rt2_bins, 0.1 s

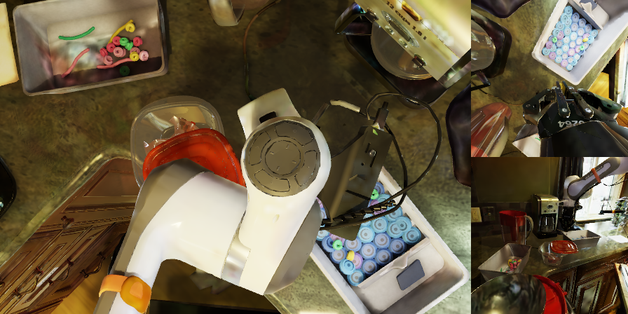R 492 -171 141, -1 0 -100, -96 30 0, 13. Camera 468 -213 999, 5 16 -99, 6 -99 -16

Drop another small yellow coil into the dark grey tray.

0 134 138 128 128 128 128 255
